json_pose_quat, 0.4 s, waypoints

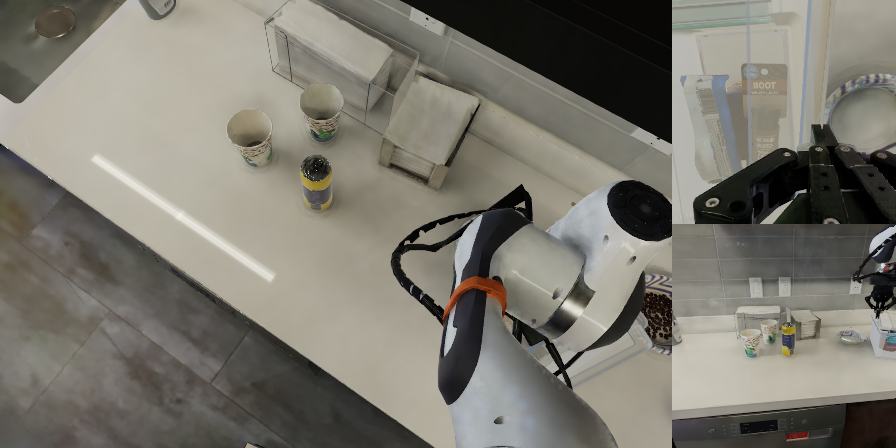R 564 -132 168, -1 -3 -100, 70 72 -3, 2. Camera 298 95 959, 31 11 -94, 35 -94 1
{"arm": {"position": [0.564, -0.132, 0.168], "rotation": [0.002, 0.377, 0.926, -0.015], "gripper": 0.002}}

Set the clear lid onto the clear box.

{"arm": {"position": [0.577, -0.153, 0.163], "rotation": [-0.002, 0.336, 0.942, -0.004], "gripper": 0.000}}
